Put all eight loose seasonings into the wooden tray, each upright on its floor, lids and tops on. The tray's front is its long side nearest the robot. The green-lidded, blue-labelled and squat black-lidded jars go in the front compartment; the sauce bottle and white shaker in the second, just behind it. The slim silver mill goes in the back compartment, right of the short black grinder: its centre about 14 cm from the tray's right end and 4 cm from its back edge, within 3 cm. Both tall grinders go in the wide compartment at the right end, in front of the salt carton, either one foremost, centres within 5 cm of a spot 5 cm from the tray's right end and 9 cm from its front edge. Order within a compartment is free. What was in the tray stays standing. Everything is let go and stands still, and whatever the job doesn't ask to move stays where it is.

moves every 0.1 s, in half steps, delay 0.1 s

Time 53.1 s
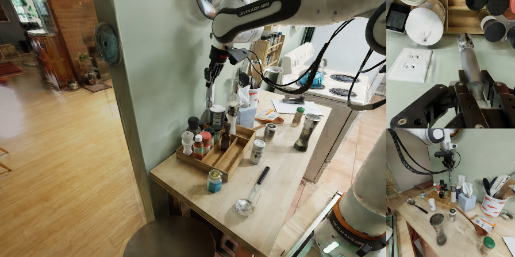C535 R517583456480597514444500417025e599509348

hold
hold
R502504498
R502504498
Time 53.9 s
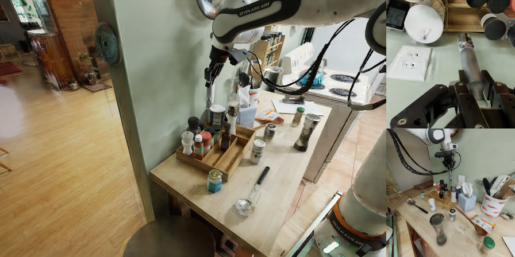C535 R516584456478597514445500417025e599509348

hold
hold
hold
R500526498
R496556498
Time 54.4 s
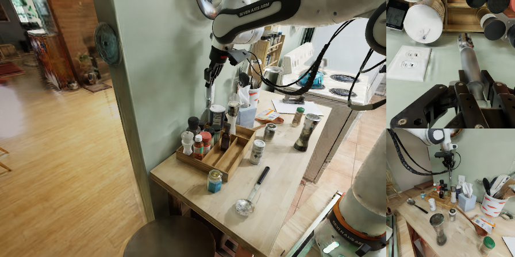C535 R516584456478597514445500417025e599509348

R496564498
R494576498
R494578500
R494582502
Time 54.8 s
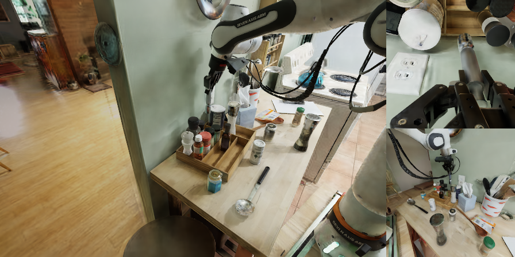C535 R516593455478597515444500417025e598509349

R492584503
R494590502
R494596502
R494580502
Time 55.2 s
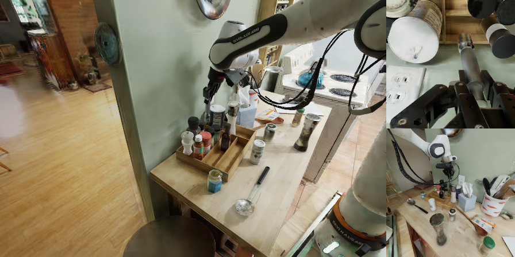C535 R516606455478597515444500417025e596510352

R494580502
R494582502
R494570502
R494572502
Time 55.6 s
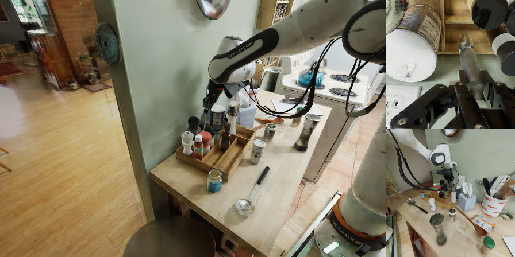C535 R516618455478597515444500417025e594512355

R492570503
R492554503
R492538503
R492520503
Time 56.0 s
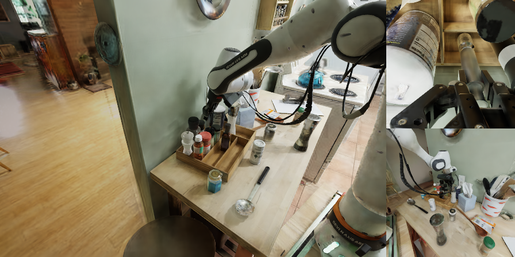C535 R516627455478597515444500417025e592515359

R492508503
R494506502
R494508502
R494508502500498500517
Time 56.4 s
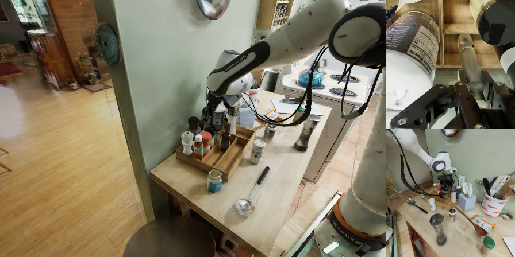C535 R516629456478597515444500417025e591515359

R494508502500498500517
R494506500500498500517
R494506500500498498511
R496508500
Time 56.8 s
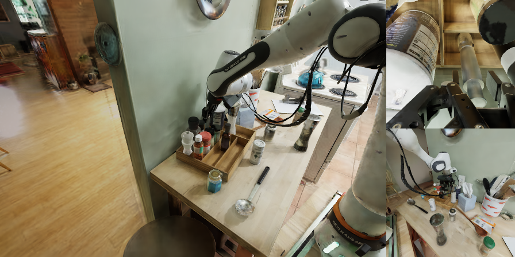C535 R515629456478596515444500417043e591515360

R496506500
R498506502
R498502504
R498500504
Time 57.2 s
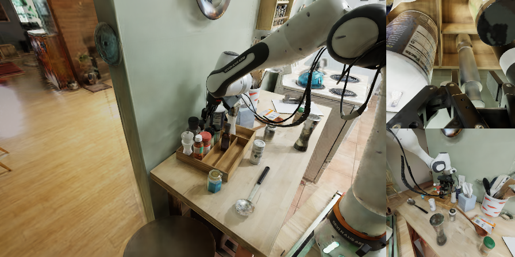C535 R515630455478597514445500417043e590516360

R500498504
R502498504
R504500502
R504500500
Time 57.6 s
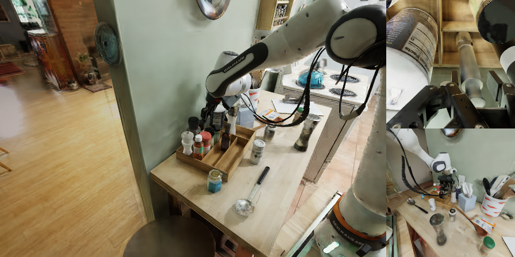C535 R514630456478596515445500417043e590516360

R504500500
R502456498
R502412498
R503374490
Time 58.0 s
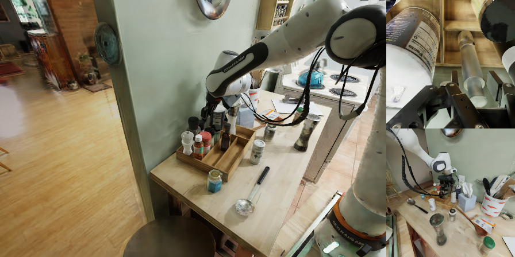C535 R514628457479597515445501416043e591515359

R507350481
R509346459498504500533
R512352443498506500533
R513366423498506500530
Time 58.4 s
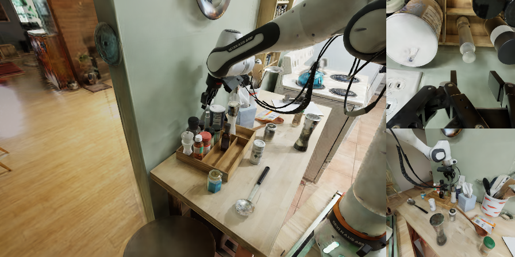C535 R514608456478596515447501415050e595511353

R514376409498506500521
R513418427498506498512
R514458447498506498500
R516492467498506498500
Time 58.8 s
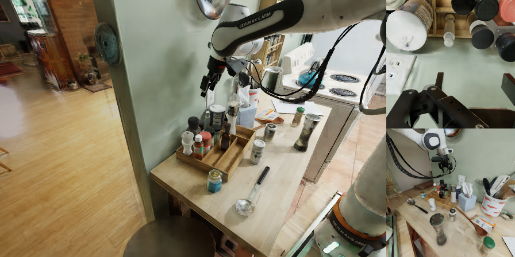C535 R514590447478596515446501416076e601507344

R513510479496504498500
R511510483
R509506485
R507502487
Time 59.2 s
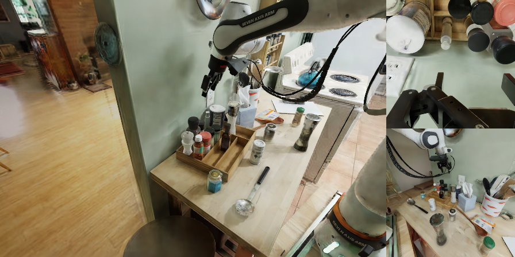C535 R515590445478597514446500416076e602507342

R505498490
R505496492
R504494494
R504496498
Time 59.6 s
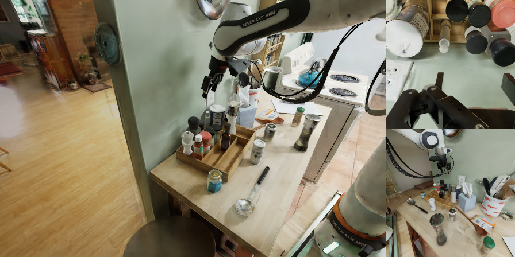C535 R515590444479597514445500417076e602506342

hold
hold
hold
hold
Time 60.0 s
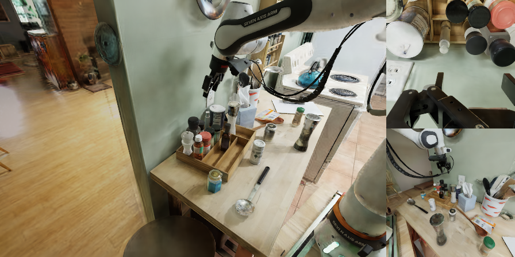C535 R516589443479597514445500417076e603506341

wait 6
R496504498500502500500e500500500
R493510488498506500500e500500498
R488520473496512500500e500500494
R483534453492518501500e499498490
R477544435490526499500e501498486
R476552421488532499500e503496482
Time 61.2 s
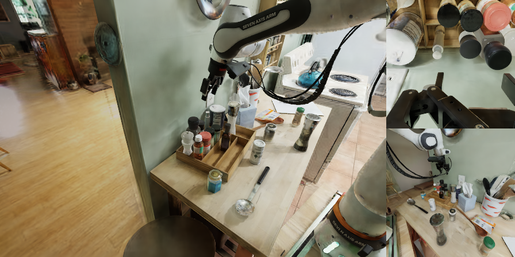C535 R514593439480597511440497420076e602506341

R479558409488538499500e506494475
R483564397490542499500e510494471
R488568387490546497500e514492467
R493570378490548495500e516492465
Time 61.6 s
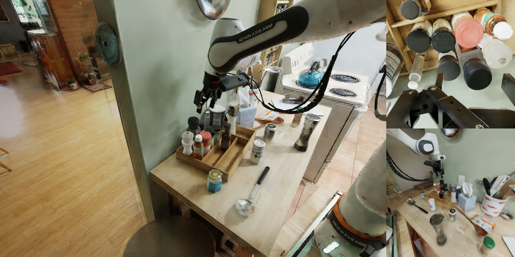C535 R510604423484599505424492435076e602506338

R501570376490552495500e517492463
R509570375492552495500e519492463
R517570376493554492500e521492462
R523568380495552492500e523494464
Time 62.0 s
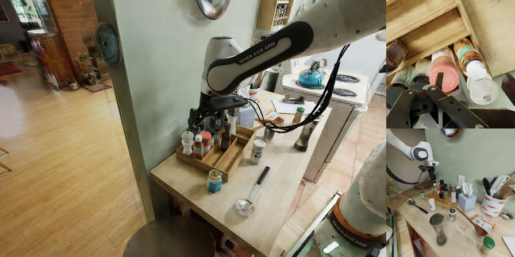C535 R509615406490599501411491455076e602505335

R528564384497552492500e524494466
R530558392500548494500e524494468
R533552401500546494500e524494468
R534546413502542494500e524496472
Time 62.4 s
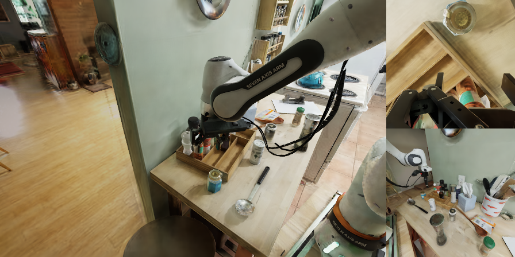C535 R513627386497600499402497482076e604505331

R533538427502536496500e522496474
R530530440504530498500e523496478
R525522454504524500500e521496480
R516512471504518500500e517498485
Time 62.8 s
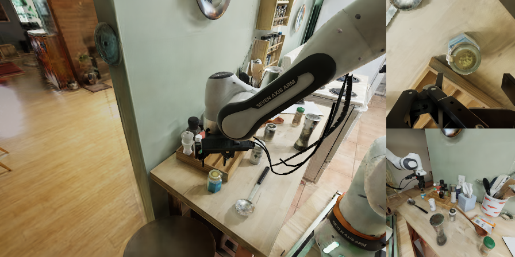C535 R517633376501600498400501497076e605504329

R509502485504510502500e515498489
R502496496504506504500
R498494498504504504500
R498494500504502504500
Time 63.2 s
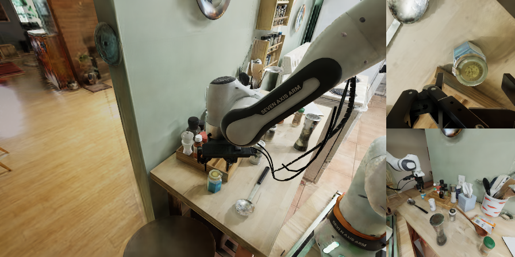C535 R519635374502600498400502502076e606504328

R498494500
R498494498
R500496500
hold
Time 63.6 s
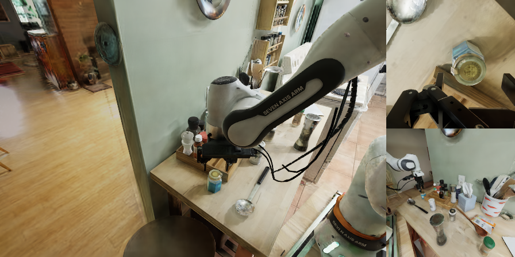C535 R519634373501600500400501502076e607504327

hold
hold
hold
hold
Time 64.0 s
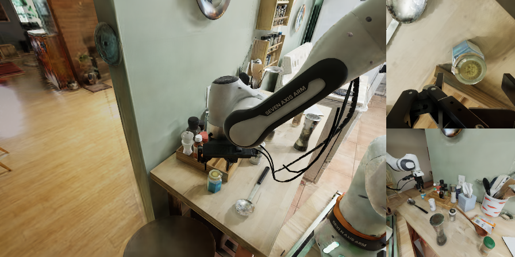C535 R519634374500600500400500503076e607504327

hold
R498508498500488500500
R496514498500478500500
R496542498498478500500
R498572500498484500500
R498580502498490498500
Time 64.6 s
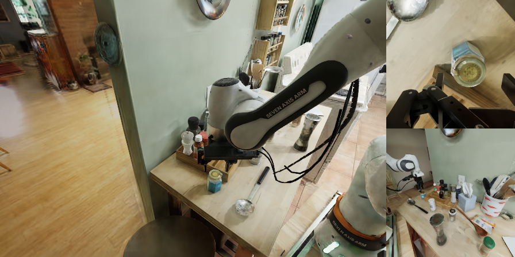C535 R519636373500600501400500497076e606504328

R498572502498492498500
R494554504496494498500
R494534504
R494520506
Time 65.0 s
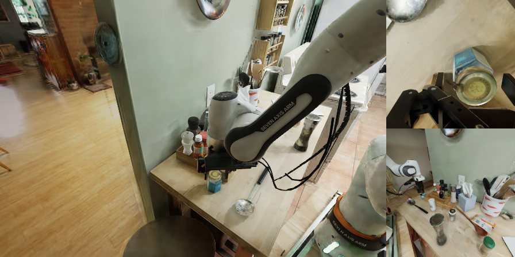C535 R519645372500600501400500495076e601505332

R494512506498496500460
R494508506500496500460
R494506506500496500460
R496506504498496500460
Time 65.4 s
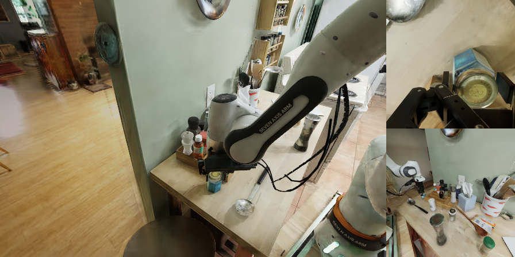C535 R519646373500600501400500495058e600505332

R496506504498496498460
R496508504498496498460
R496508504498496498460
R498508504
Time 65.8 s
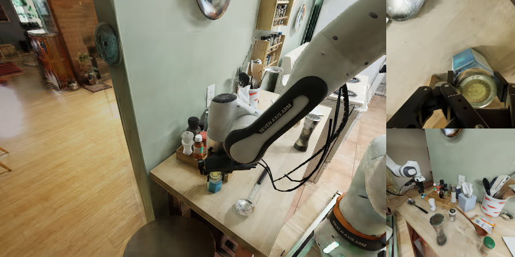C535 R519646373500600501400500494053e600505332

R498508502
R500508502
R500508502
R498462506
R497418508
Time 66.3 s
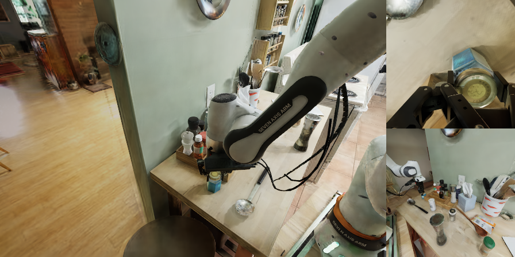C535 R518646373500600501400500492053e600505332

R490378527
R481348543
R486374533
R495414516
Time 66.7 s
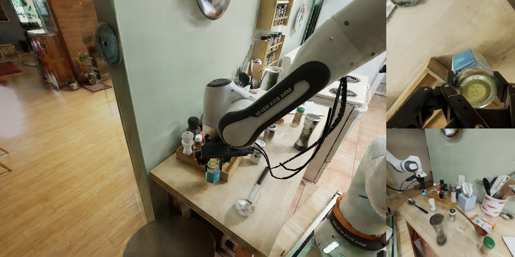C535 R516634378502600501400502492053e603505331

R502452496
R505474488
R505478488
R503478488
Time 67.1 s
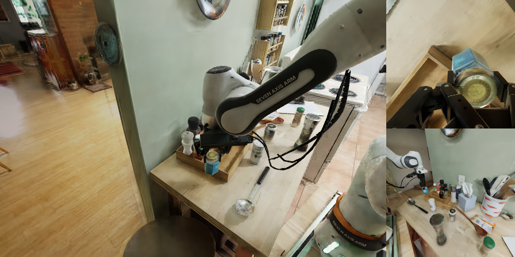C535 R516629381501600501400501492053e606504329

R503476490
R501478492
R502486494
R500494496
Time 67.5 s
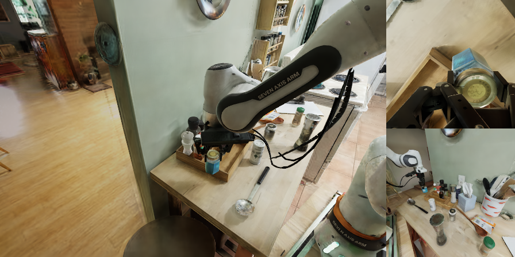C535 R516626380501600500400501493053e607504328

R500502496
R500506498
R502506498
R502506500
R500506500
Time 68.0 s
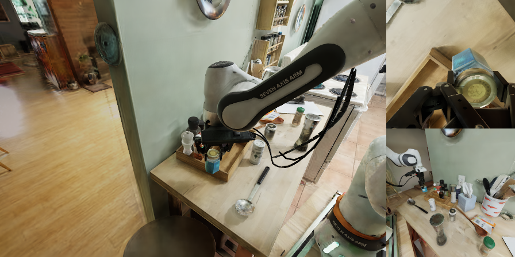C535 R516625379500600500400500492053e608504327

R500504500
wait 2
R496502502
R496502502
R503504510500510502490e498500502
R518508527500532502490e500500502
R540514553500560502490e504500504
R561518574502584500490e506500506
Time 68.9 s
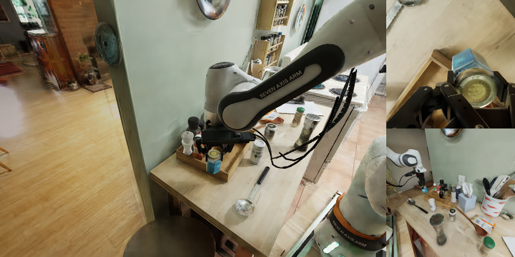C535 R518626380501600499400501500053e608504328

R574520583502596500490e508500505
R572520575504594500490e508500503
R554514556504574502490e508500501
R532508532504546502490e508500499
